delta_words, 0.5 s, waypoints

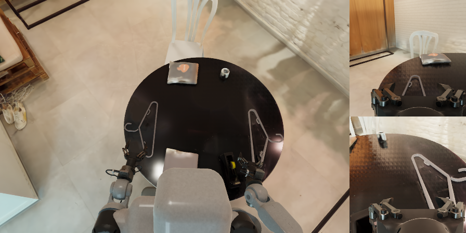R 405 1285 375, 14 58 80, 98 6 -21, 89. L -217 1197 424, 15 27 95, 99 1 -16, 89. Camera 1389, -1 90 43, 100 1 0

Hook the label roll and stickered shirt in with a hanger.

R right 80 down 13 near 57 tipnear 3 cw 11 tipright 2
